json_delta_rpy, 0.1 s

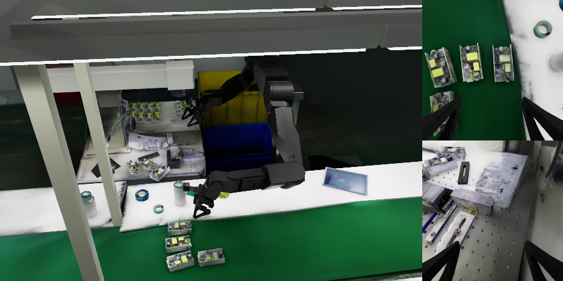R 406 -187 102, 76 28 -58, 35 -94 1, 80. L 403 542 127, 50 -4 -87, -7 -100 0, 77. Camera 455 1631 1210, -9 -82 -56, -99 10 0

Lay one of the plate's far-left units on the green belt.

{"left": {"position": {"x": 11.2, "y": -25.5, "z": 4.3}, "rotation": {"roll": 0.1, "pitch": 0.5, "yaw": -1.7}, "grip": 0.78}}
